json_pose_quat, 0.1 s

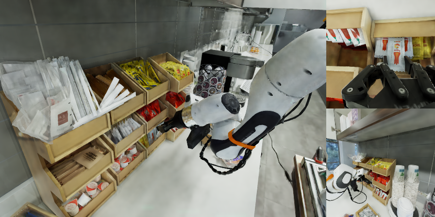R 681 68 116, 76 -18 -63, 19 98 -5, 40. Camera 371 656 557, 41 -78 -47, -87 -49 5
{"arm": {"position": [0.681, 0.068, 0.116], "rotation": [0.427, 0.076, 0.899, -0.063], "gripper": 0.040}}

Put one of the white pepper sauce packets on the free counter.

{"arm": {"position": [0.670, 0.071, 0.128], "rotation": [0.470, 0.082, 0.877, -0.062], "gripper": 0.000}}
